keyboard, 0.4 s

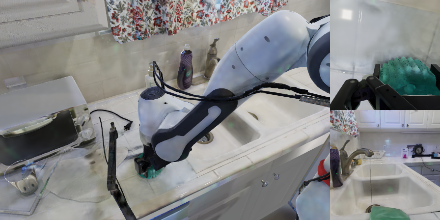R -37 729 532, -1 100 0, -80 -1 -60, 75. Camera 957, 0 64 77, 100 0 0

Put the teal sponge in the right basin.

> d1 x41
